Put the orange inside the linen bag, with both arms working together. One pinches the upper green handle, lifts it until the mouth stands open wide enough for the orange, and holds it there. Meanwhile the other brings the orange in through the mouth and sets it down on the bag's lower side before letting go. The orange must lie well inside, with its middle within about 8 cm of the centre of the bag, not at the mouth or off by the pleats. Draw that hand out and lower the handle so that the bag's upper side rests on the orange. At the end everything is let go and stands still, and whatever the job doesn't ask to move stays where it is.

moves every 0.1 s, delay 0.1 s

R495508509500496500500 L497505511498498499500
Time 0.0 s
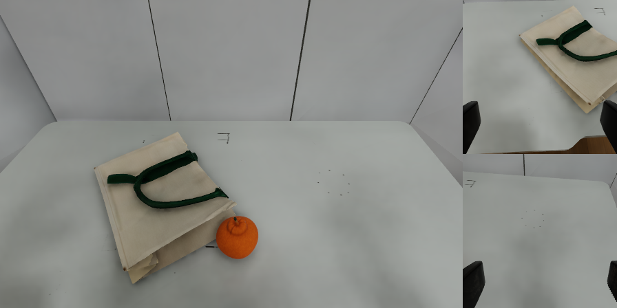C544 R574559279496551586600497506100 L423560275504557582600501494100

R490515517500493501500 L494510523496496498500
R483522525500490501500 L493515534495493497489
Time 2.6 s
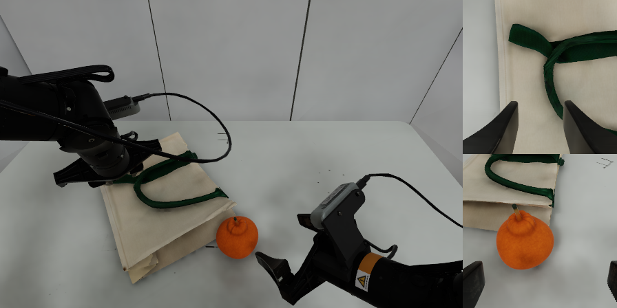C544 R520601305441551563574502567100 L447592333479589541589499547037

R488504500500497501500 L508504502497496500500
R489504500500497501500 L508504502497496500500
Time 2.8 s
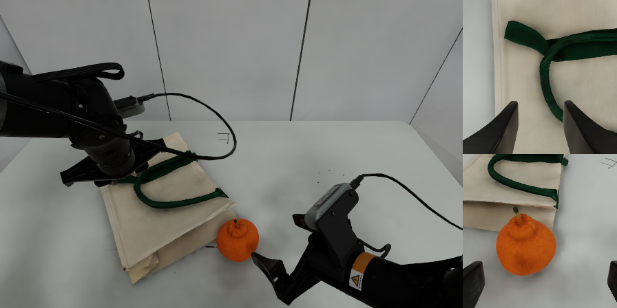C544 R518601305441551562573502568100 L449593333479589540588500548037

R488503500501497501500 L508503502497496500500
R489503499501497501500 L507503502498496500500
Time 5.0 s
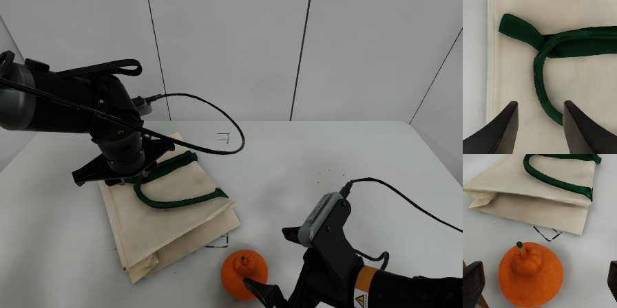C544 R514599295434554552564504577100 L451594334477590537586501551037

R504504487498497497500
R504504487498497497500
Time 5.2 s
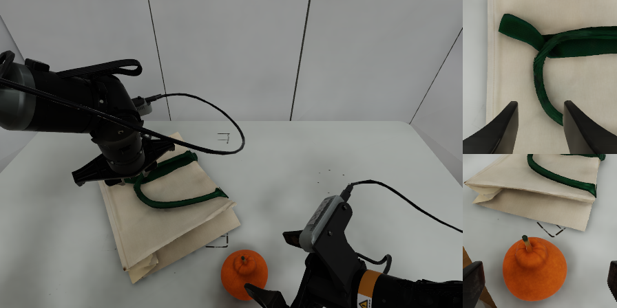C544 R514599293433555551562504578100 L451594334477590537586501551037

R504504487498498498500
R505504487498498498500
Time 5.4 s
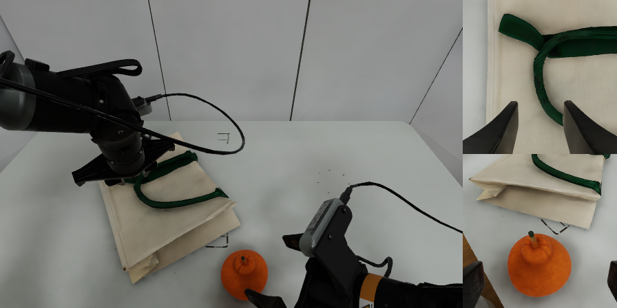C544 R514600292433556549561504579100 L451594334477590537586501551037

R505503491
R505502496
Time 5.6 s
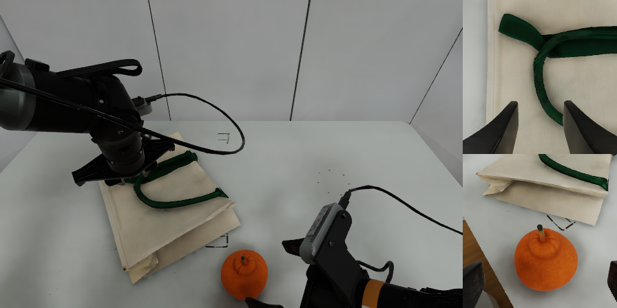C544 R514600290432556547559504581100 L451594334477590537586501551037

R504502498
R505502498
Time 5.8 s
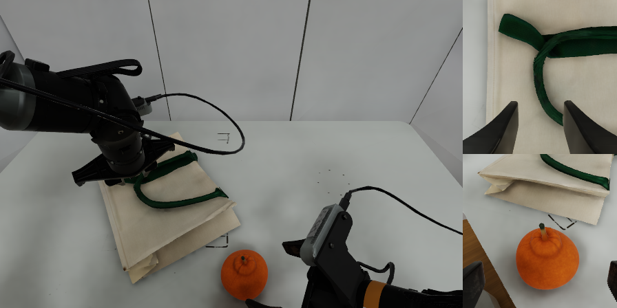C544 R514600289432556547559504581100 L451594334477590537586501551037

R504502498
R505502498
R504501499
R503501499
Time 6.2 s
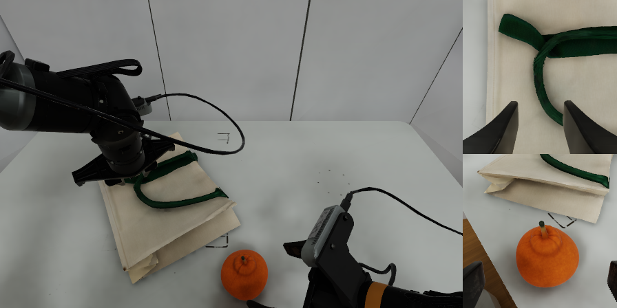C544 R514600289432557547559504580100 L451594334477590537586501551037

hold
hold
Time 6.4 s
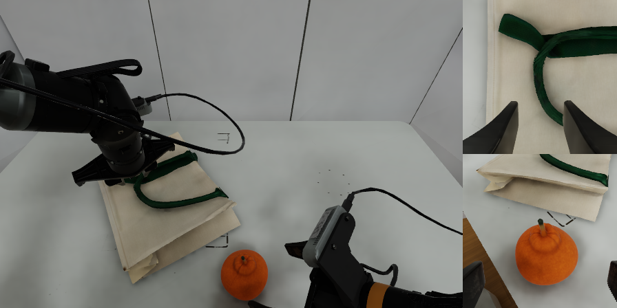C544 R515601289433557547560504580100 L451594334477590537586501551037

hold
hold
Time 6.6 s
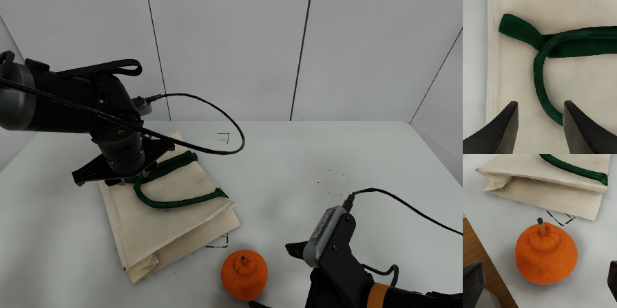C544 R515601289433557547560504580100 L451594334477590537586501551037

R493510505 L497513505
R486520510 L493526510
R480526515 L490536514
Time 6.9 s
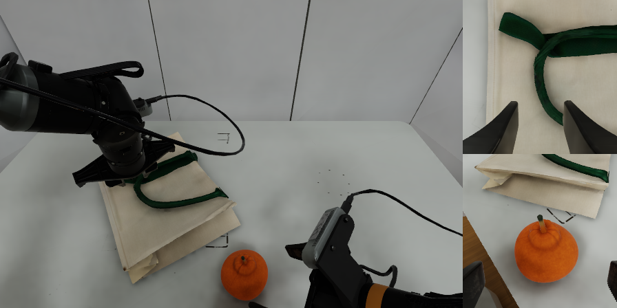C544 R515602289433558547560504580100 L451594334477590536586501552037

R477523517 L487538515
R482515513502500502500 L489528511
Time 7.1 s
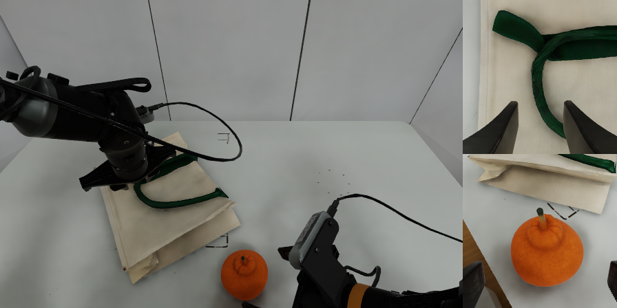C544 R512608291434560546560504580100 L450601336477590536585501552037

R485513511 L491523509
R487512510 L492520508
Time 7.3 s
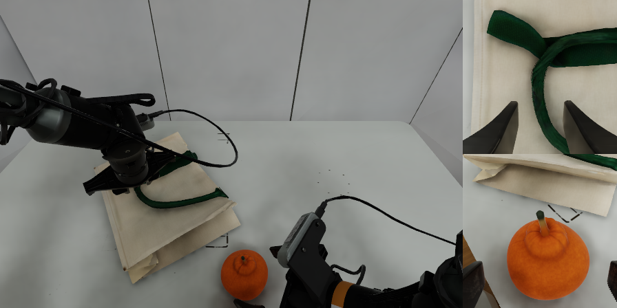C544 R509611292434559547560504580100 L449606338477590536585501552037

R487512510 L492520507
R490508508 L493515504
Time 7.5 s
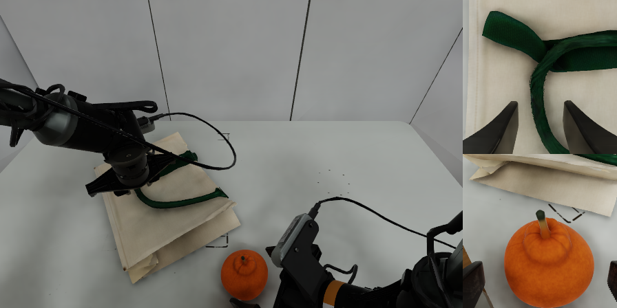C544 R508613294434559547560504580100 L448609340477590536585501552037

R491507507 L493513503
R492506506 L494511503
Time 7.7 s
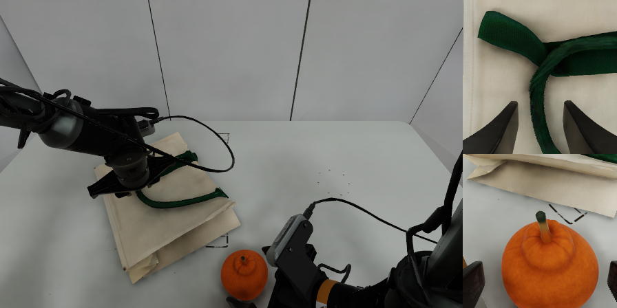C544 R507615294434559547560503580100 L447611341477590536585501552037

R493506506 L494512502
R493506506 L494511502
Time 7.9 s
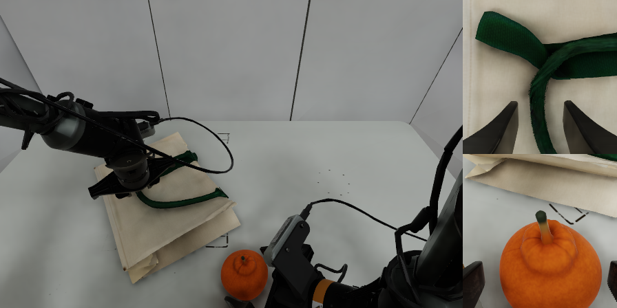C544 R506615295434559547560503580100 L447612341477590536585501552037

R494504505 L494509501
R493504506 L494509501
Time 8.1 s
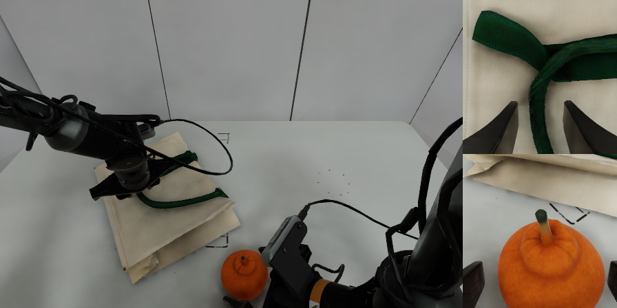C544 R505617295434559547560503580100 L447614342477590536585501552037

R493505506 L494509501
R494504506 L495509501
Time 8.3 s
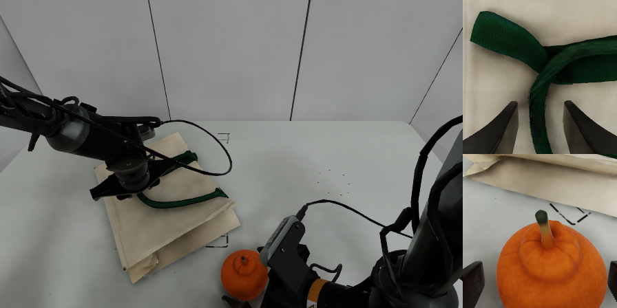C544 R505617296434559547560503580100 L446615342477590536585501552037

R496502505 L495506500
R497501504 L496504499
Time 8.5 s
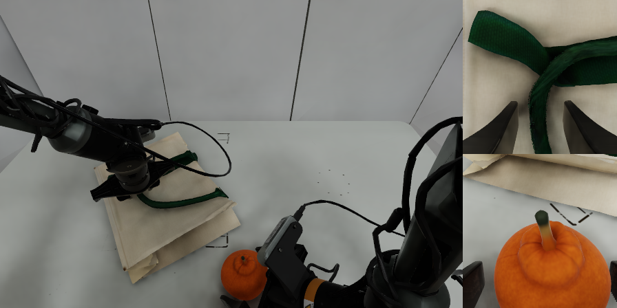C544 R504618296434559547560503580100 L446616342477590536586501552037

R497500503501500502495 L496502499499501500495
R497500503501500502495 L496502499499501501495
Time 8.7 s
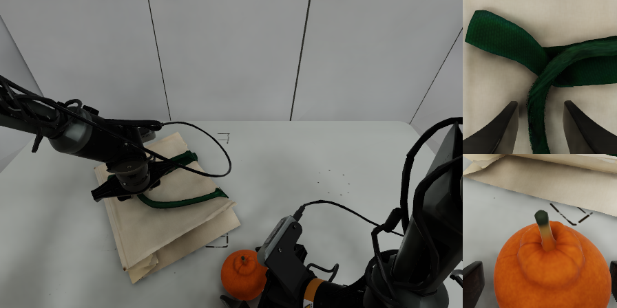C544 R504618296434559547560503580100 L446616343478590537586500552036

R497500503501500502490 L496502499499501501490
R498500503501500501490 L498502498499501500490
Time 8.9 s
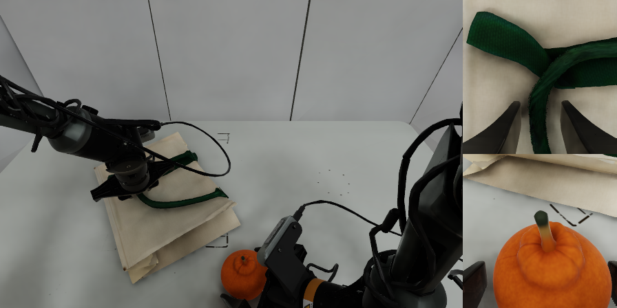C544 R504618296434558547560503580095 L446617343477590537586500552030

R499500502500500501490 L498502499500501500490
R499500500500500500490 L499501499500501500490
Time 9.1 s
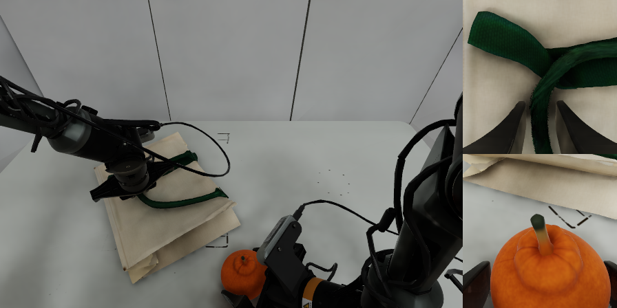C544 R504618297434558548560503580087 L445617343477590536586501552022

R499500499500500500490 L500500500500500500490
R499500499500500500490 L500499500500500500492
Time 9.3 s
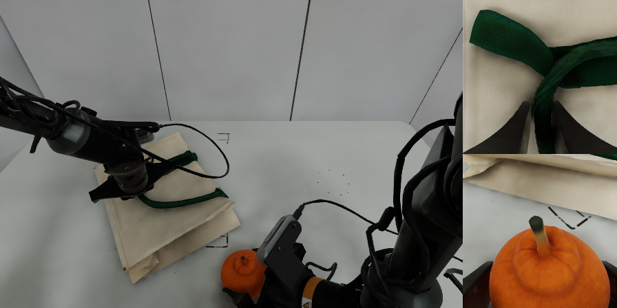C544 R503618297434558547560504580080 L445617342477590536586501551015

R500500500500500500490 L500499500500500500493
R501501500500500500490 L500499500500500500495
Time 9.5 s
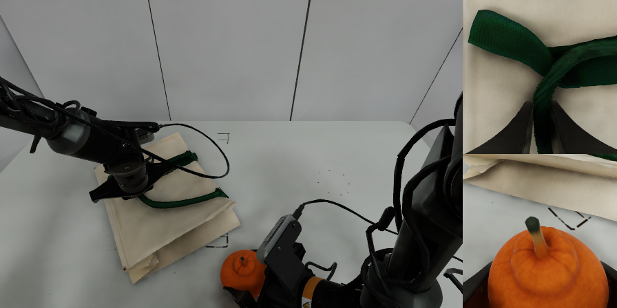C544 R503618297433557548560504580073 L445617342478591536586501551013

R500500500500500500490 L500499501500500500495
R500500499500500500490 L500499500500500500505
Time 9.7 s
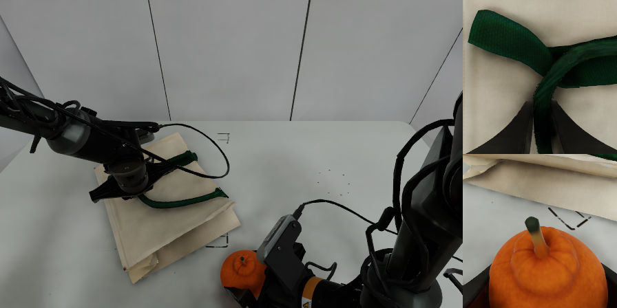C544 R503618297433557548560504580069 L445617342478591536586501551013

R500500499500500500490
R500500500500500500490
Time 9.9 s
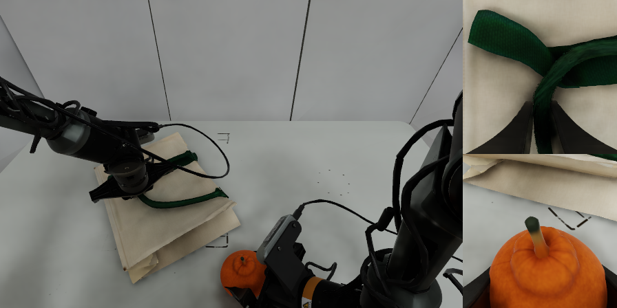C544 R503618297433557548560504580067 L445617342478591536586501551013

R501500500500500500495
R501500500500500500495
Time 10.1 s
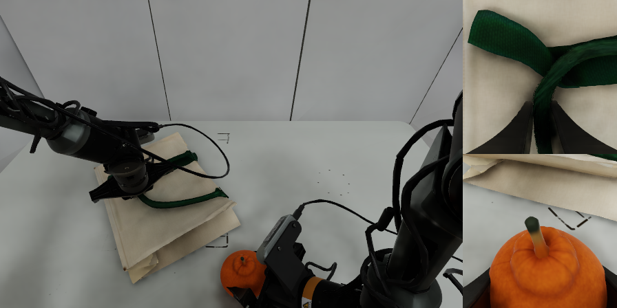C544 R503618297433557548560504580066 L445617342478591536586501551013

R500500500500500500495
R500500500500500500505
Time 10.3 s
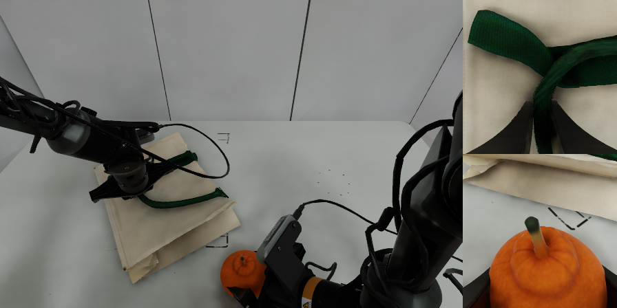C544 R503618297433557548560504580066 L445617342478591536586501551013

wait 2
R503494503 L501490501501500501500
R505487506500499500500 L503481502502500501500
R510479512500497500500 L504466504504500502500
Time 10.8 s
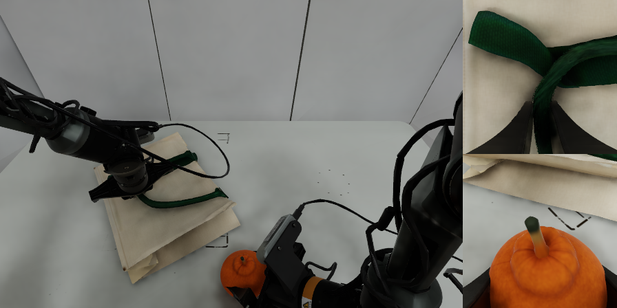C544 R504618298433557548560504580066 L445616342477590536586502550013

R512472517501496501500 L507455506505500502500
R516475523502493502500 L510450507505500502500
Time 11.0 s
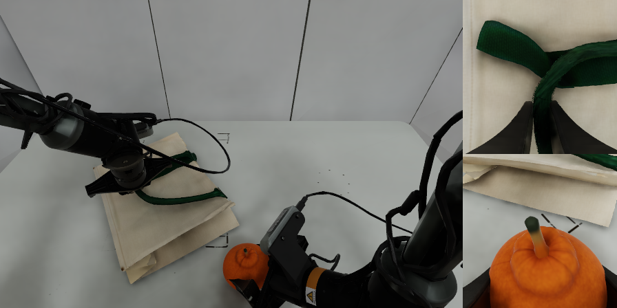C544 R505615300433557547560504580066 L445611343476589538586502550013

R518481527502491502500 L510450506505500502500
R517485527502491503500 L509457504504501501500
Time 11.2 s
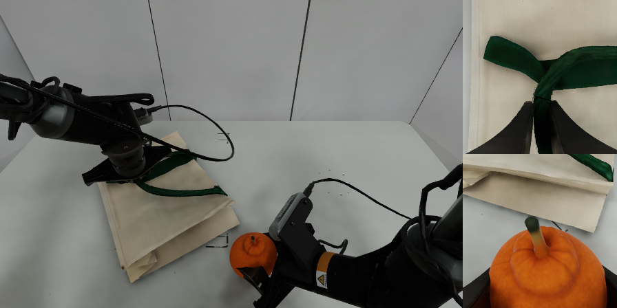C544 R508611304431557545557505582066 L446603344474588540586502550013

R516487530503491503500 L510458504504501501500
R517489533504491503500 L511456505504502501500
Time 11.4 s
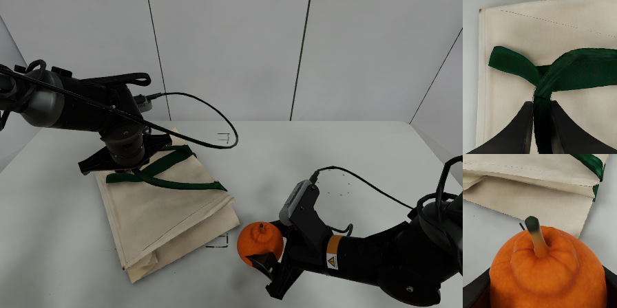C544 R511610308428556542553506584066 L447597345473587542586502550013

R517491533504491502500 L511458505504502501500
R515495535503490502500 L511457505504502501500
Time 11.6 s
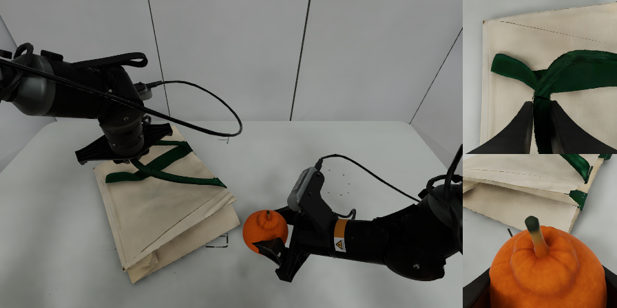C544 R514608314425553540550505587066 L448590346473586543587503549013

R513498536502490502500 L511456504504501501500
R511499535502491502500 L510458504503501500500
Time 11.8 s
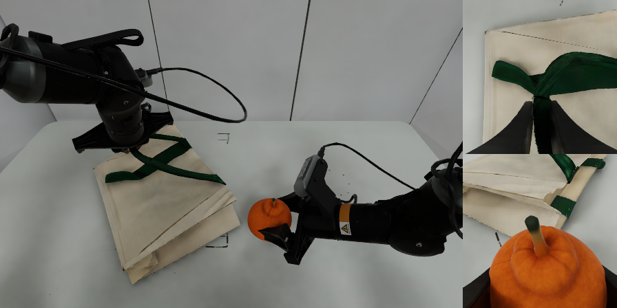C544 R516607320422551537545505589066 L449584346472585545587503549013

R505499536502490502500 L509459503503501500500
R498499539502490503500 L507460502503502500500
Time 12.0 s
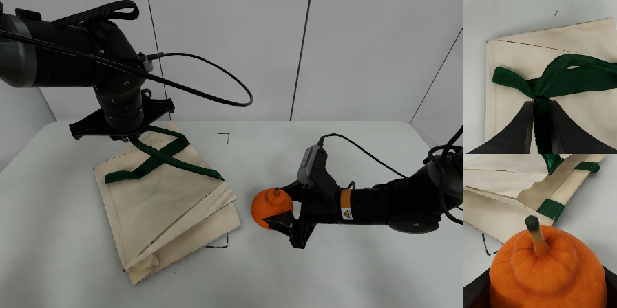C544 R518608325420550534542505591066 L450579347472584546588503548013

R495498536503490503500 L507464501503502500500
R490497536502491504500 L506467501503502500500
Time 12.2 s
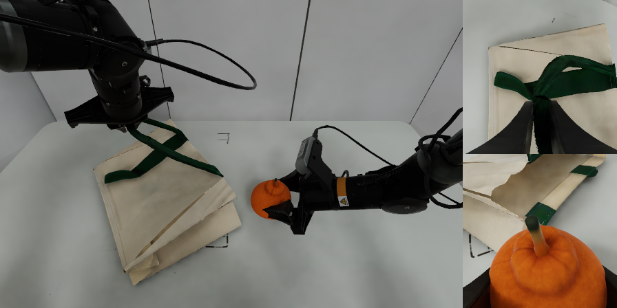C544 R518609332418549529535505593066 L451572348472583548588502548013

R486497537502491504500 L506470501
R485497535502492504500 L505474501
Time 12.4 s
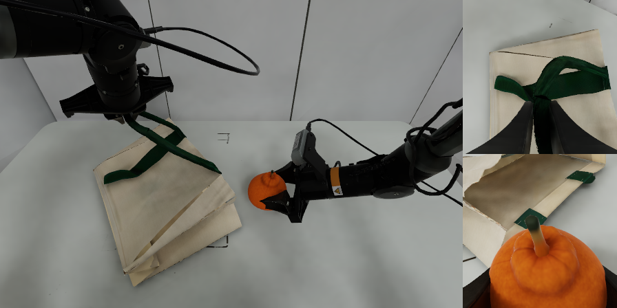C544 R516609338416547525530504595066 L451567348472583548588502547013

R482497534502492503500 L505477501
R480497532502492503500 L505481501502501500500
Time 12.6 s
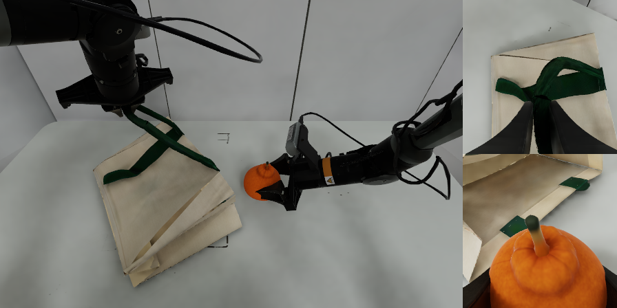C544 R514610345414546522527504596066 L452564348472583549588503547013

R478496530502492503500 L505484500
R483495519502494503500 L505488500
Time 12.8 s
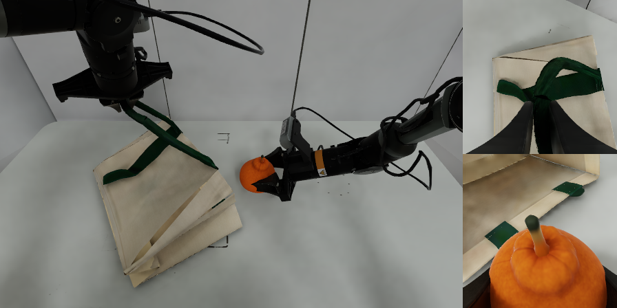C544 R511611350413545519523504597066 L452562348471583549588503547013

R485495515502495502500 L504491501
R487495514502496502500 L504492501
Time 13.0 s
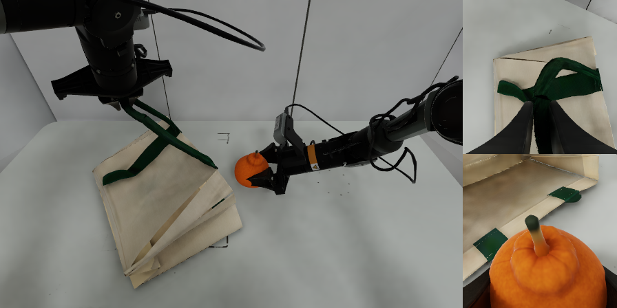C544 R509611354411543516520504598066 L452561348471583548588504547013

R487494515502496502500 L504493501
R488494513502497502500 L503494501
